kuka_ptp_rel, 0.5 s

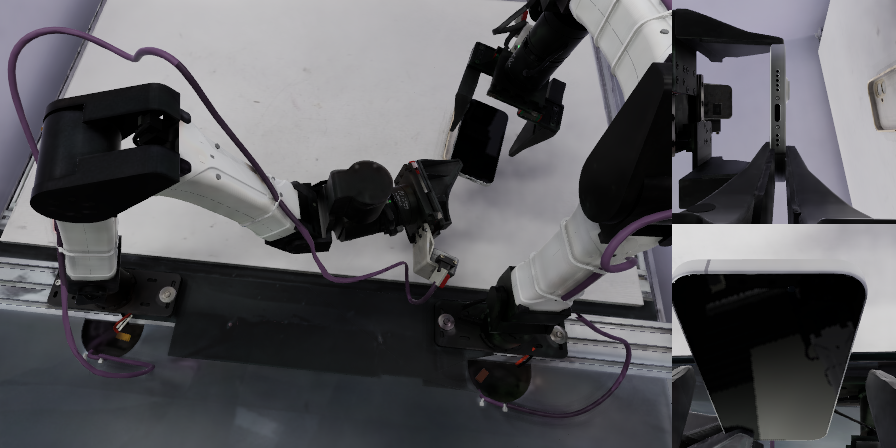R joints 3 96 84 -78 -9 19, 265 -251 159, -1 16 -99, -27 -95 -15, 94. L joints -76 114 55 49 -10 91, 193 -201 160, 40 -90 -16, -1 17 -99, 8. Camera -149 -63 699, 41 4 -91, 10 -99 0

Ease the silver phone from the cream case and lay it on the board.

R: PTP_REL {A1 -0.06, A2 0.04, A3 -0.01, A4 0.01, A5 -0.02, A6 -0.08}
R: GRIP(94.9)
L: GRIP(0.0)
